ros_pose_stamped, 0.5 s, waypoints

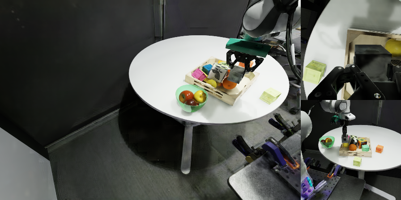R 496 -46 152, -1 0 -100, 93 38 0, 49. Camera 157 529 574, 65 -26 -71, -44 -90 -8
pose: {position: {x: 0.4961, y: -0.0455, z: 0.1522}, orientation: {x: -0.558, y: -0.830, z: 0.000, w: 0.003}}
gripper: {position: 0.0491}

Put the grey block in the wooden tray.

pose: {position: {x: 0.5120, y: -0.0317, z: 0.1200}, orientation: {x: -0.601, y: -0.800, z: -0.001, w: 0.002}}
gripper: {position: 0.0092}
